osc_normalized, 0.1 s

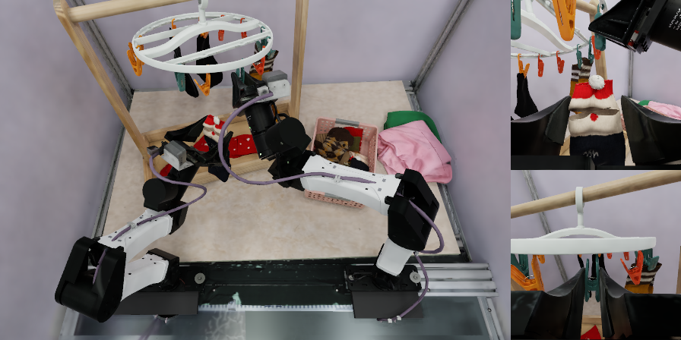R 360 73 452, 85 29 44, 40 -90 -18, 18. L 298 139 344, 64 -54 55, -61 -79 -5, 71. Camera -158 16 955, 48 4 -88, 0 -100 -4

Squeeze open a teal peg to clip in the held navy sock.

[0.024, -0.038, 0.001, 0.000, -0.004, 0.073, 1.00, 0.000, 0.000, 0.000, 0.000, 0.000, 0.000, -0.41]
